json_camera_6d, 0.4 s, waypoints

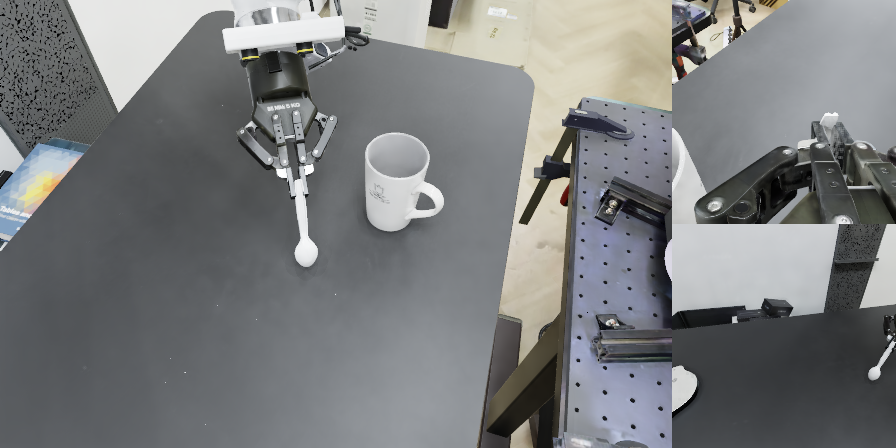R -48 -46 644, 19 98 -10, -97 17 -14, 11. Camera 620, 0 -59 -81
{"arm": {"position": [-0.048, -0.046, 0.644], "rotation": [0.122, -0.126, -0.984, -0.975, 0.172, -0.143], "gripper": 0.011}}

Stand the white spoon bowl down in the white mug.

{"arm": {"position": [-0.061, -0.055, 0.704], "rotation": [0.131, -0.035, -0.991, -0.972, 0.191, -0.135], "gripper": 0.000}}
